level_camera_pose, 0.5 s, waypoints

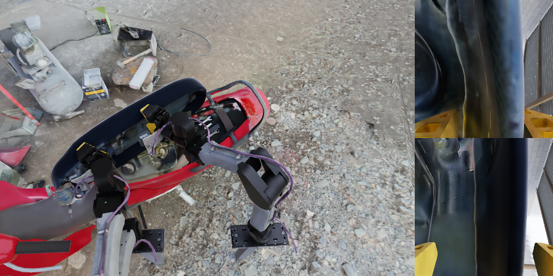R -210 660 519, -84 7 54, -6 -100 5, 73. L -388 675 402, -67 4 74, -27 -94 -19, 40. Camera 1530, 1 83 55, 100 -1 0
R447665380416507554494400505073 L403669350433504574473406481040

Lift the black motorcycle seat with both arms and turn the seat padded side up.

R444664381415507551494400504074 L403669350433504574473406481000
